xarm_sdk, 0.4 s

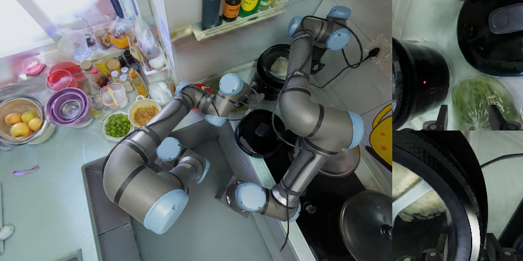R 705 -192 211, -21 -12 -97, -23 -96 17, 47. L 407 -4 250, 47 -27 -84, -83 19 -53, 49. Camera -116 -6 1060, 29 17 -94, 50 -87 0
right.set_servo_cartesian([705.1, -191.9, 210.5, 170.0, 10.1, -15.0])
right.set_gripper_position(456)
left.set_servo_cartesian([406.9, -4.1, 250.2, -147.9, -7.5, -107.8])
left.set_gripper_position(475)

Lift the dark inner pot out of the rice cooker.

right.set_servo_cartesian([703.9, -191.4, 197.4, 170.2, 9.9, -15.1])
right.set_gripper_position(453)
left.set_gripper_position(479)
